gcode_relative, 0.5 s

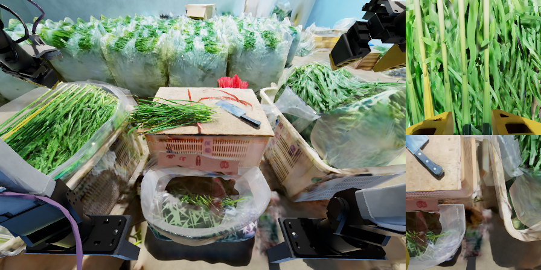R 270 -346 695, 47 1 -88, -1 -100 -2, 93. L 361 518 599, 39 16 -91, -12 -97 -22, 22. Camera -78 6 801, 72 0 -69, 1 -100 1

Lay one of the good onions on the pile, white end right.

T2 G91 G1 X10.9 Y-1.8 Z-29.6 A-2.2 B3.6 C-0.2 S21.9
